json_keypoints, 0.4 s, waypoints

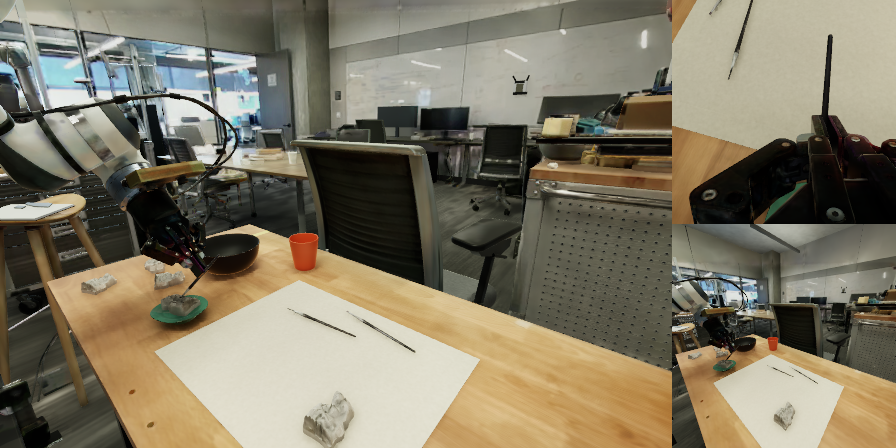R 482 97 123, 20 -65 -73, -96 -28 -1, 4. Camera 240 -468 387, 70 64 -31, 67 -74 -2
{"arm": {"points": [458.6, 175.6, 211.2, 493.5, 100.7, 123.4, 470.7, 94.0, 123.2]}}

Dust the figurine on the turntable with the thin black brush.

{"arm": {"points": [462.4, 161.8, 211.2, 492.4, 86.1, 122.4, 472.7, 81.3, 122.2]}}
